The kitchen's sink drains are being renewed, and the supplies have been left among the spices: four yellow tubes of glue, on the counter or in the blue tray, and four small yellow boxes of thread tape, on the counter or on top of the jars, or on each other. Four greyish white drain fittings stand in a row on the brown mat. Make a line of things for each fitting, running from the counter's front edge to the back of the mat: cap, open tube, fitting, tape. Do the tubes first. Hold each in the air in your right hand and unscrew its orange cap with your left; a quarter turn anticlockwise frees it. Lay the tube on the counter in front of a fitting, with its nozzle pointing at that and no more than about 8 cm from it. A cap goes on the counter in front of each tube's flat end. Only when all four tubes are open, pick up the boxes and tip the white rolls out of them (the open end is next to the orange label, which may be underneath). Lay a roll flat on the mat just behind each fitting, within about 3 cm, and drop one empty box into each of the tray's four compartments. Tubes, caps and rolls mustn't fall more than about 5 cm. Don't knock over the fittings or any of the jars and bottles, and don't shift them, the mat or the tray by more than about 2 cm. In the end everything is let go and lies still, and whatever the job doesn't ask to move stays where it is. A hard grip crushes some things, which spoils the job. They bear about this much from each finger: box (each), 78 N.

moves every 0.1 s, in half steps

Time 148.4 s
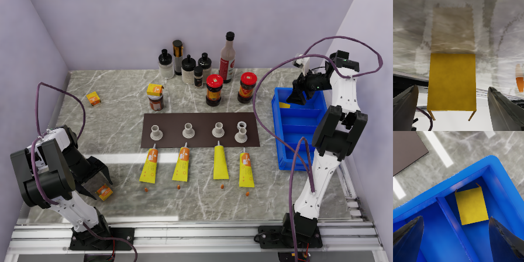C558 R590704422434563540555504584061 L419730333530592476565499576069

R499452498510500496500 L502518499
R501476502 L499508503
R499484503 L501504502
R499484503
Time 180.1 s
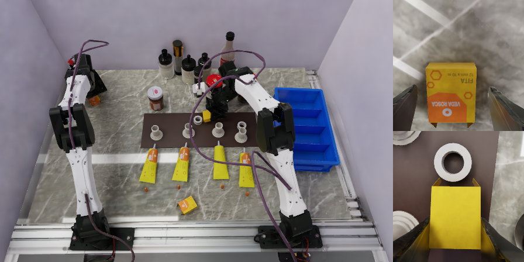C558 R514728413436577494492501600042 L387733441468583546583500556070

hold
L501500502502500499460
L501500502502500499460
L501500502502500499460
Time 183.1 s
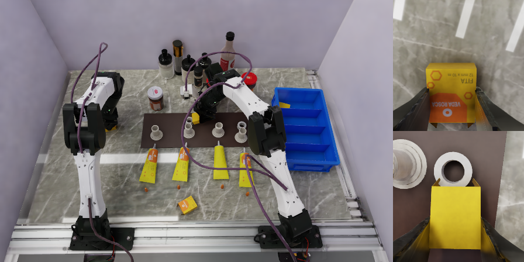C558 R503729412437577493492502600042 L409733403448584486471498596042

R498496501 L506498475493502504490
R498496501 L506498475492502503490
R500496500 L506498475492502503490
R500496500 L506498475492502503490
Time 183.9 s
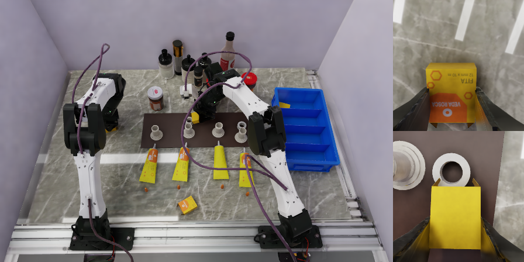C558 R503729412437577494492501600042 L410733402446583486472498596042

L502498485493502500490
L501498487494500499490
L501498494
hold
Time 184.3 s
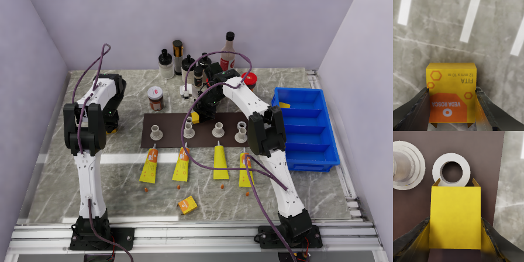C558 R503729412437577494492501600042 L410733400446583484472500596042

hold
L499498503
L499498503
L500498504
L500498504
L500498504
L500498504
L500498504
L500498504
L500498504
L500498504
L500498504
L499498503502500499528
L499498503500502500528
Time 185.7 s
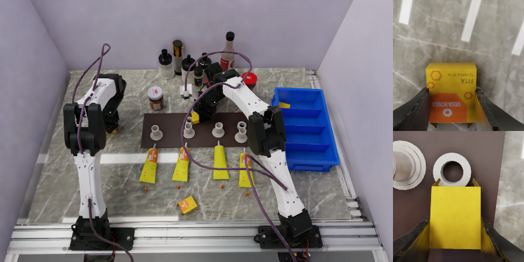C558 R503729412437577494492502600042 L410733400447583484472501596054

L499498503501502502527
L498496504
L498496504
L497496502
L497498502
R507490500 L496488498499500503500
R517482501497502499490 L496476493497500502500
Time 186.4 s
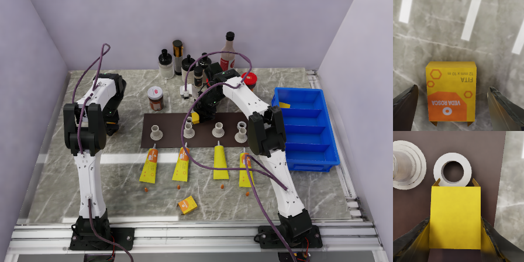C558 R503729411437577493492502600042 L410733400448584484472501596069

R525462498494504499490 L496458490
R528438499493506497490 L497444488494500502500
R537418503494506499490 L501440478488508496500
R547412499493508497490 L503436472484516489500
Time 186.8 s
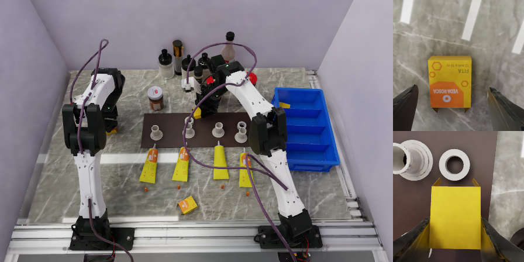C558 R505717412436577495494501600042 L410726400448583483473502596069

R572422487494508494490 L510446456470538471500
R594434481494510490490 L520452445462554455500
R625438466493510485490 L519460441459568443500
R646410462500512486490 L514464439458574437500
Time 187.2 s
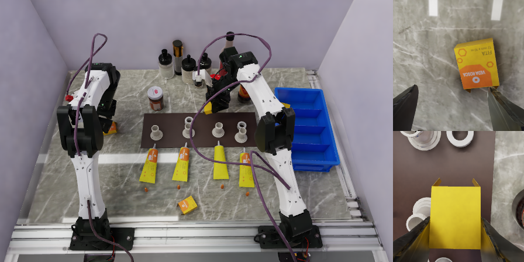C558 R517710411439579494500507600042 L412720394459589481499520598069

R665396458505512485490 L511470443462578432500
R673398459508514483490 L514476447467582429500
R678430463504514481490 L515478453475586426500
R682462466501512478490 L515476460481588425500
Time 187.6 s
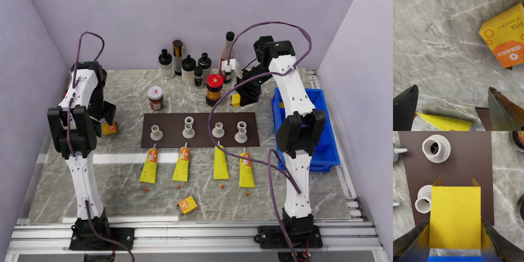C558 R543694407443582504510502600042 L412718388480595476541530586069

R684492476498512478490 L514476465491590425500
R685508483499512477490 L512476471498590426500
R683522494499514477490 L511480476507590425500
R678530501502514477490 L512482481511588424500
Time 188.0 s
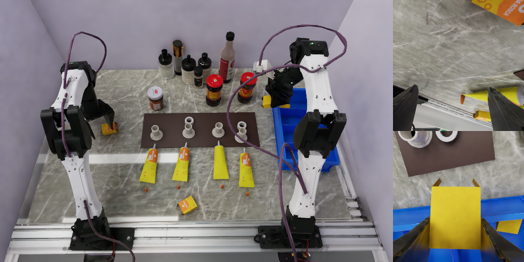C558 R571696407450586509521502598042 L412716384503597477579512560069

R665546514505512478490 L510484486521588425500
R653570524505512478490 L511486491527588426500
R615594529504508483490 L512488500535586428500
R584610532501506487490 L513490501542586428500
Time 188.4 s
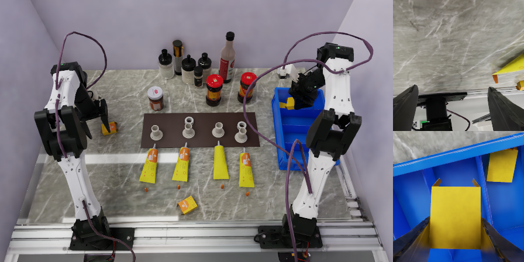C558 R592702408457589515529497596042 L412715383525595481595480524069

R549598518497502492490 L513492509549582431500
R531574509494502494490 L512494511554580433500
R522550501495500496490 L512496516563578434500
R519536497493500497490 L513498520568576436500
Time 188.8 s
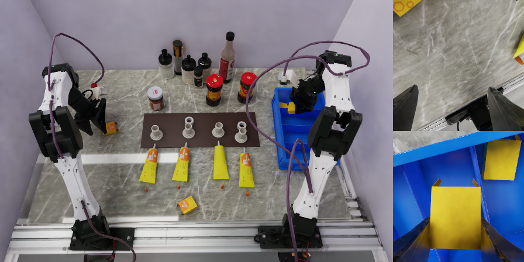C558 R595710410458590515530497595042 L411715385545589489587454480069

R519534493493500497490 L514500526576572440500
R517532494493500497490 L514498534582568443500
R515530493493500497490 L512496542590564448500
R515530493493500497490 L510492550597560451500
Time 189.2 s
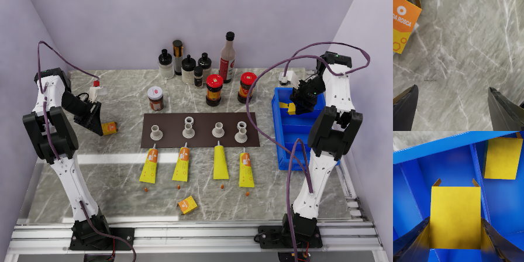C558 R596711410458590515530498595042 L410717388562578498562450440069

R515528493493500497490 L508492558603556457500
R513528494493500497490 L509490563606552459500
R513524494493500497490 L507490571611546463500
R510520496 L507490578613542466500
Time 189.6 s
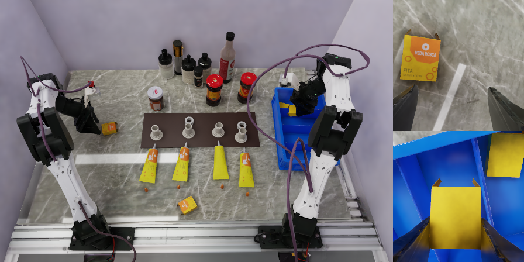C558 R597713409459590513530499595042 L409717395575565512535476410069

R505510497 L504496559586526472500
L501504539555512475500
L505508523529504479500
L509508514514498481500
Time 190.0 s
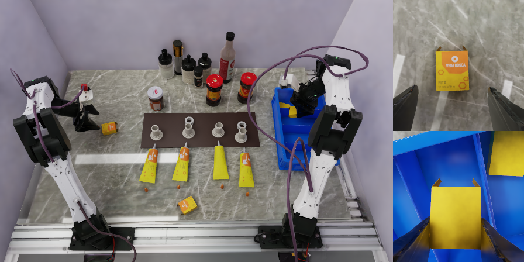C558 R598715409460591512530500595042 L408716400579557520525500403069

L509512511507496481500
L510512508504496483500
L510512505503494482500
L510514505501494483500
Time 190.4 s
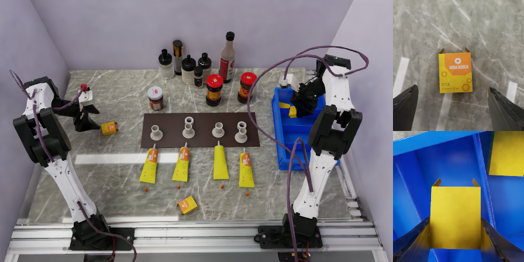C558 R598715409460591512530500595042 L409716401580556522525502403069

L508512505501494483500
L503508505501496487500
L503502505502498492500
hold
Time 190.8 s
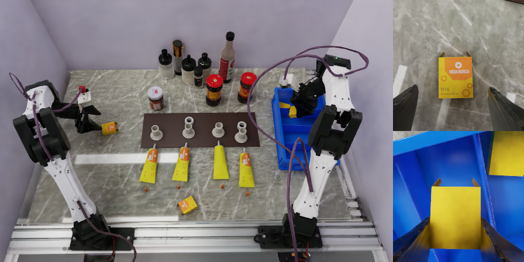C558 R598715409460591512530500595042 L409718401583550524527501404069

L503496501
hold
hold
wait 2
R498498501500500500520
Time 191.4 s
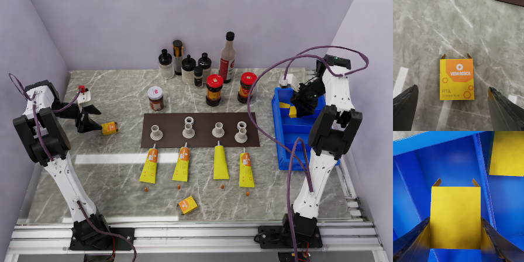C558 R598715409460591512530500595042 L409717402583550524527502404069

R498498501500500500520
R498498501501500502520
hold
hold
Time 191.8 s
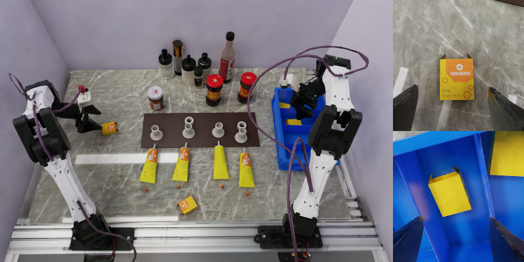C558 R598715409460591512530501595061 L409717402583550524527502404069

hold
hold
R496482493498500501500 L505528511504498502500
R493468485495500503500 L507556526509494506500
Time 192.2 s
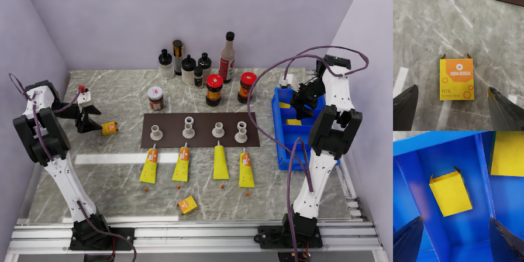C558 R597714408460591511530501595061 L409719401583550524527502404069

R474454478499496506500 L513572520506496506500
R455448474504490510500 L513566513505496504500
R421458453507482515500 L510546512505498504500
R393456435510474520500 L507540507503498501500
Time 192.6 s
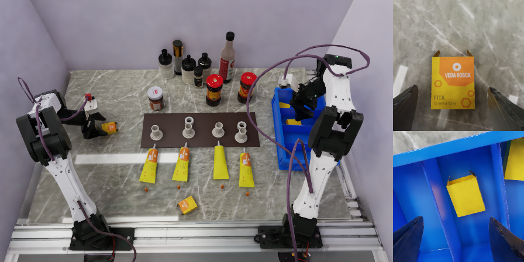C558 R592711402455589507527505596061 L411728401583550525528502404069

R368460418510468524500 L505530504500498500500
R360464420514466526500 L506526501
R358480414513468528500 L507520500
R358492410508468528500 L507518500
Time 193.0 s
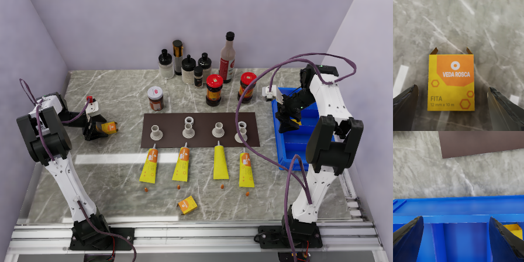C558 R572707387445583499510507599061 L412731401583550526528502404069

R358496410508470528500 L505512504
R358498410509470530500 L505510504
R357500408508472531500 L507510503
R355502409506474532500 L506510501
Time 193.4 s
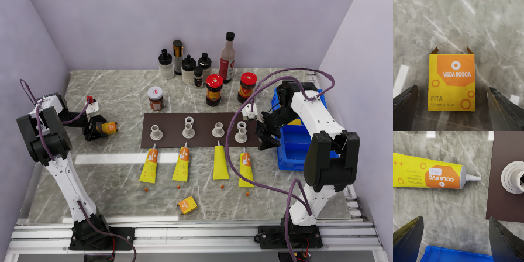C558 R551708370437576489491507599061 L412731401582550526529502404069

R355504412504476533505 L506510501
R355508412504476533505 L504506502
R353510413502478534505 L501504502
R351510414502478534500
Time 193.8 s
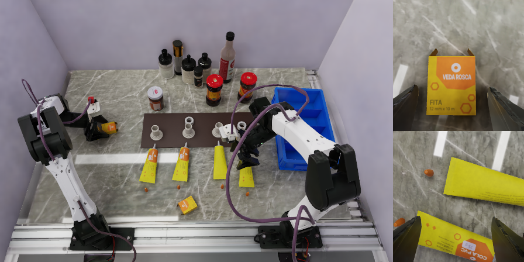C558 R529711353431568477474505596066 L412732401582551526529502404069

R349508413502480537500
R348508416502480537500
R345508416503480538500
R342506418504478540500
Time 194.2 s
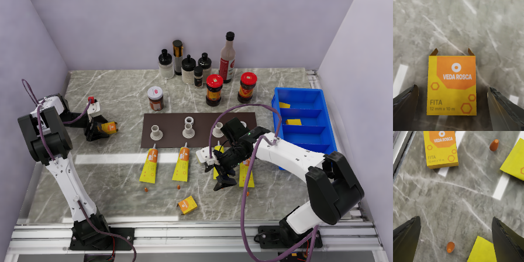C558 R509716335428560465458503591066 L412732402582551526529502404069

R383510420499480529500
R424514425495480518500
R461510456492490510500
R481510481494496506500
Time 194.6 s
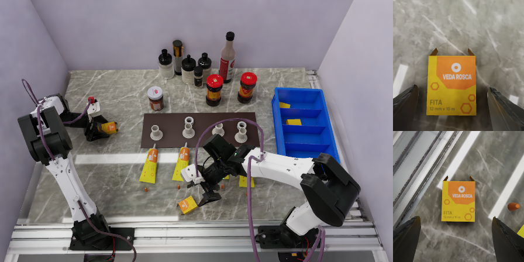C558 R498717324428554457449499586066 L412732402582551526529502404069

R490510492495500503500
R492508495
R494510494
R495508496
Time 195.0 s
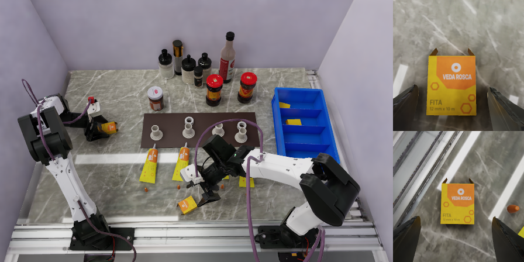C558 R497718324427553457449500586066 L412732402582551526529502404069

R495508496
R496504498
hold
hold
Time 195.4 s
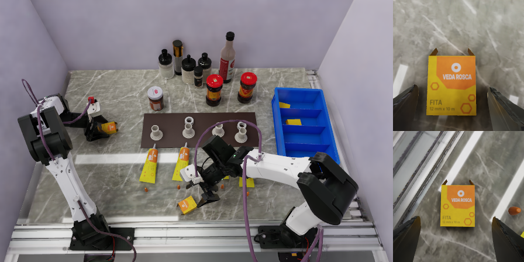C558 R497718324426552456449500586066 L412732402582551526529502404069

hold
hold
hold
L500498500499500498460
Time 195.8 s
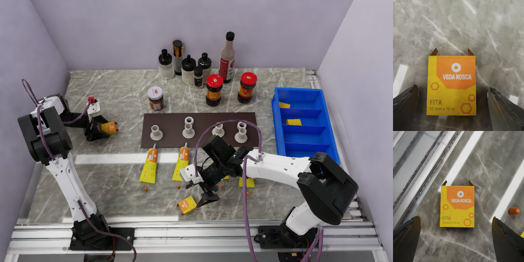C558 R496718324426552456449500586066 L412732401582551526529502404063

L500498500499500498460
L500498500499500498460
L501498502500500500460
L499498503501500502460
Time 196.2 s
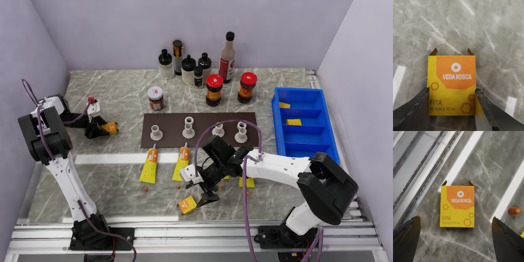C558 R496718324426552456449500586066 L413732401583550525529501404042

L499498503501500502460
R482522505503500505500 L497488499498500501490
R463542509507502512500 L501478497
R466560502505500508500 L500462496497500499490
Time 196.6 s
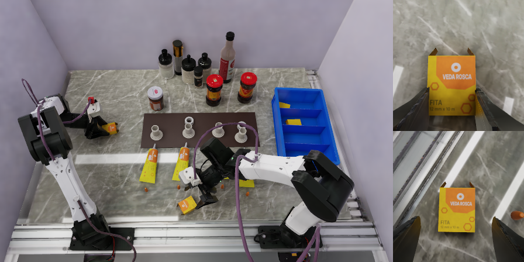C558 R495723323427551455448501586066 L413732400583550524529498404042

R475560502504500507500 L499446498
R481540507506502506500 L509444511502502503490
R488528510506502506500 L522446519507504507490
R491518508505502504500 L556462533509510511490
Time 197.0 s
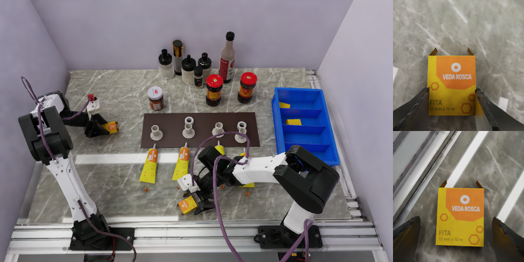C558 R494732321427551454448502585067 L415730400584549522528495404042

R493512507 L590472545511516517490
R494506506503502501500 L621466546512522519490
R496504505 L638460543508524521490
R495502508 L637440534506522520490
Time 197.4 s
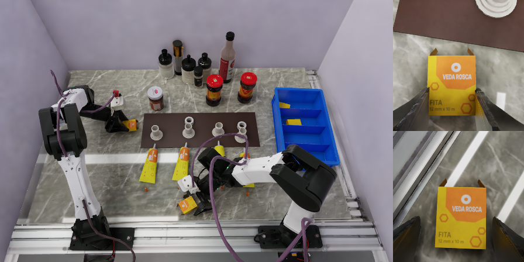C558 R494733321427551454448502585067 L437730403585552508514493401042

R495500508 L629424532504522521490
R495500508 L595430542513516518490
R495498508 L565446544521512515490
R495498508 L530488529515504516490
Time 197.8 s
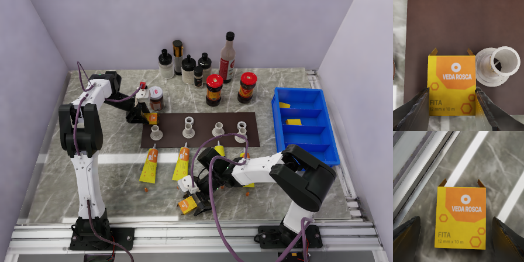C558 R494733321427551454448502585067 L456723407583556499501497400042

R495500508 L505516527513498520490
R497500507 L499528524513498528490
R497500507 L503540517509500532490
R499502506 L504534510505500527490
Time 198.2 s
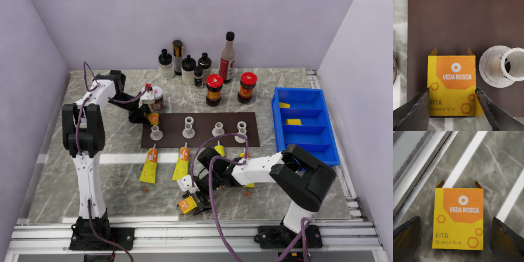C558 R494733321427551455448501585067 L457726408578563500500499400042

R500502504 L501522509506498520490
L491514513507496515490
L487510513506496510490
L486504516508496509490
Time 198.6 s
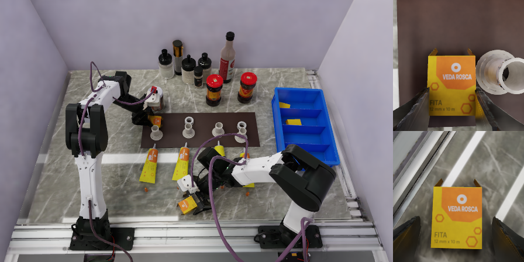C558 R494733322427551455448501586067 L458728408575566498499498400042

L489502516508496509490
L490502514507498507490
L494498509505498504490
L496494505
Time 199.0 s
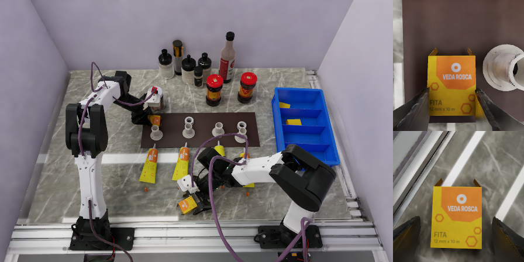C558 R494733322427551455448501586067 L457729409573568500500500400042

L499494503
L500492500
L500492500
L500492500
L500492500
L500492500
L500492500
L500492500
L500492500
L501492502
L501492502
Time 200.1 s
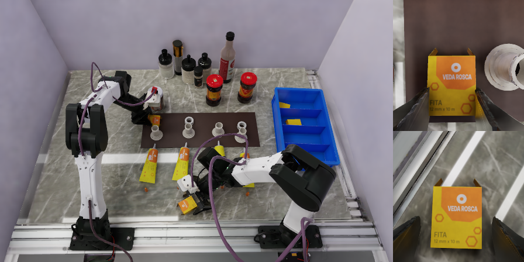C558 R494733322427551455448501586067 L457729409573568501501501400042

L500494500
L500494500
hold
hold
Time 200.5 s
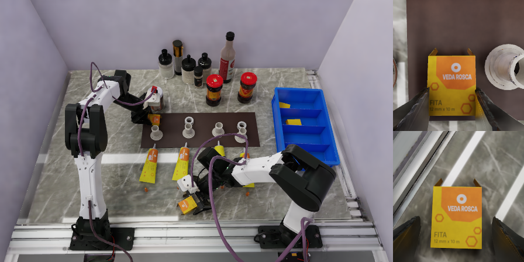C558 R494733322427551455448501586067 L457728410573568502501502400042

hold
hold
R500498500500500500460
R500498500500500500460
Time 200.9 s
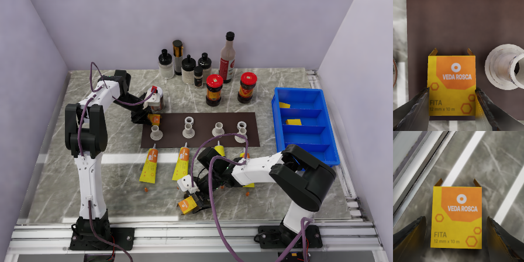C558 R494733322427551455448501586049 L457728410573568502501502400042

R500498500500500500460
R500498500500500500460
R500498500500500500460
R500498500500500500460
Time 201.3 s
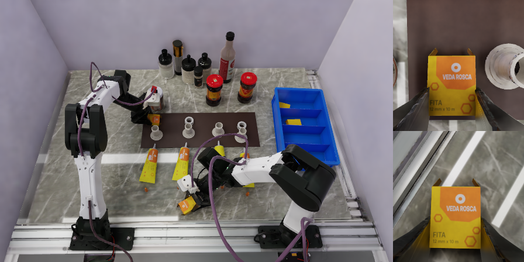C558 R494733322427551455448501586042 L457728410573568502501502400042

R503492498499500498490 L499504498498500508490
R505484497498500497490 L496506498497498518490
R507468493497500495490 L498506497495498527490
R509452492497500495490 L499504498495498534490
R513428501497500495490 L502498499497498537490
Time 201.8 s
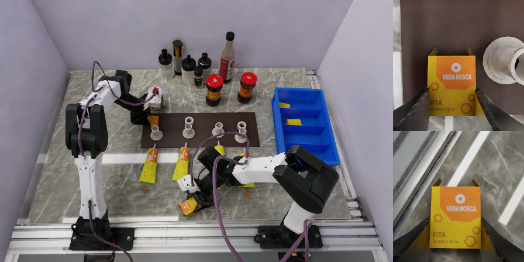C558 R495731321429553454448505586042 L456730409567574501502499400042

R516412514500502496490 L507490503500500538490
R526394538500504496490 L504488507501498539490
R542388556498508494490 L500488504501498542490
R551384581498512494490 L499488506501498542490
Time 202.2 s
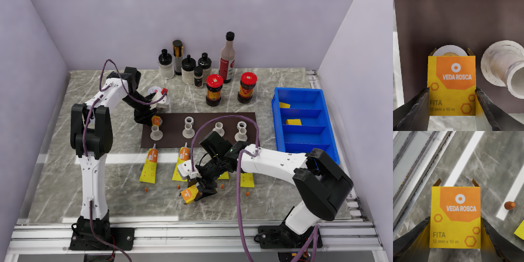C558 R497716329428554458452505588042 L458729408556583500501499400042

R555384591498512494490 L499488506501498542490
R558394600500512496490 L498492504500498540490
R558404607498514497490 L497498502498498542490
R560436618497516495490 L496504500498498542490
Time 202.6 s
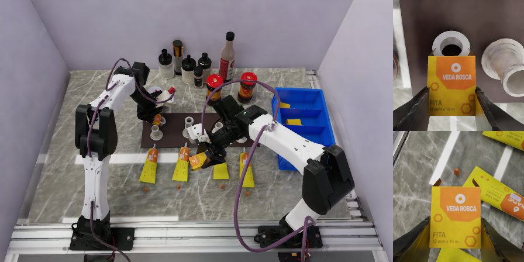C558 R504697350423557470463499593042 L459724409543590501501501400042

R561454627495518496490 L496512500496498543490
R559476635498520497490 L499520503495498534490
R558490645501522497490 L503526505495500527490
R556514649503522498490 L496526505497500514490
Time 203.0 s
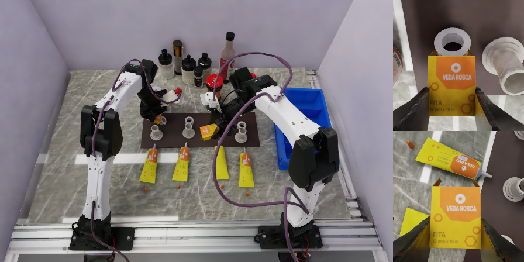C558 R512693375421558481476499597042 L460723409533594502500502400042

R557534653506524498490 L490520506499502506490
R556558652508524497490 L483516506500502500490
R554574650510524496490 L479514504500504496490
R545586639512520497490 L471512502497504492490
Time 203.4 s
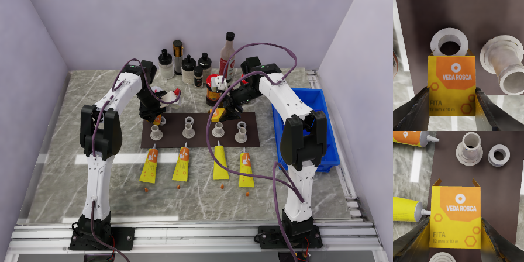C558 R521703397420559492489499599042 L459724409534594500501500400042

R539592629515518498490 L465504505501504490490
R530588597513512499490 L467496507503506486490
R521580572513508499490 L471492502503506486490
R515564547510506494490 L473478498503506489490
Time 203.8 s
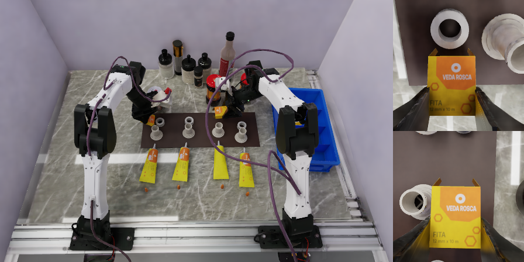C558 R525718410421561499495496600042 L452725409540592499502498400042

R512558530506506487490 L472464494501506494490
R507560512500504481490 L480462498503504498490
R501568502497502476490 L484462505504504500490
R501556497495502482490 L493468511507504500490
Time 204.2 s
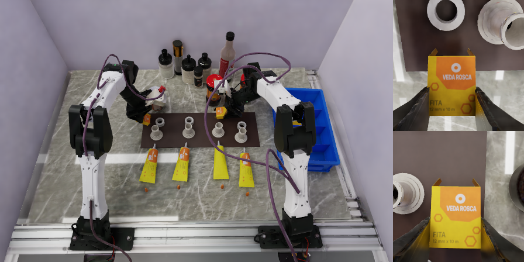C558 R527724413425567501496494600042 L449723408542591498502497400042

R497540495494502487490 L497472511509504499490
R501524497496502493490 L498480508507504500490
R503516498497504495490 L499484506506504501490
R503516498 L499484506506504501490
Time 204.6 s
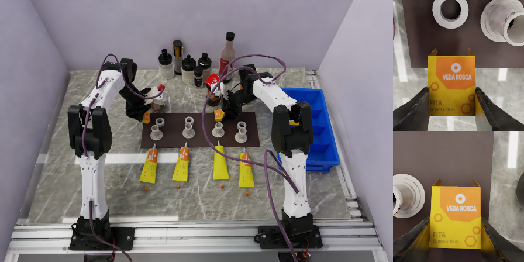C558 R526726413428569501495494600042 L449721409542591499501498400042

R503514498 L499486506
R503514498 L499486506
R502512496 L499486506
R500510496 L499488506
